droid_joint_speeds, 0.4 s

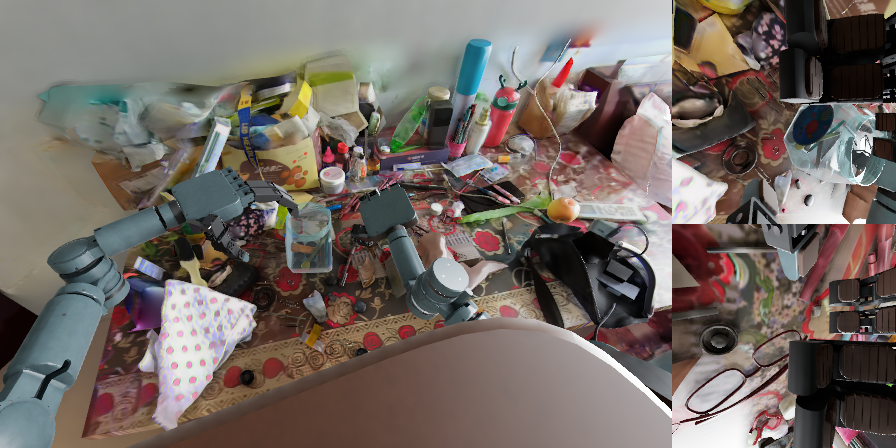R joints 111 -89 -108 -79 -71 26 51, 515 -301 18, 10 -31 -95, -84 48 -24, 30, tips -74 -76 106, -75 -114 112, -54 -127 111, -14 -81 61, 5 -92 54. L joints -129 -104 -100 38 -77 -71 -78, 477 -13 144, -13 -11 -99, 58 -82 1, 114, tips -78 57 118, -104 184 107, -80 198 102, -12 82 61, 8 92 53. Torso joints 78. Base. Head -22 49. Camera 58 -22 627, 61 -23 -76, -35 -94 0

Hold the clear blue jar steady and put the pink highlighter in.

[0.05, 0.02, -0.14, 0.15, -0.23, 0.10, 0.31, 0.78, 0.009, -0.004, -0.007, 0.000, 0.000, 0.000, 0.000, 0.000, 0.000, 0.000, 0.000, 0.000, 0.000, 0.000, 0.000, 0.03, 0.03, -0.02, -0.05, -0.04, -0.03, 0.08, 0.21, 0.000, 0.000, 0.000, 0.000, 0.000, 0.000, 0.000, 0.000, 0.000, 0.000, 0.000, 0.000, 0.000, 0.000, 0.000, 0.000, 0.000, 0.000, 0.000, 0.00, 0.00]
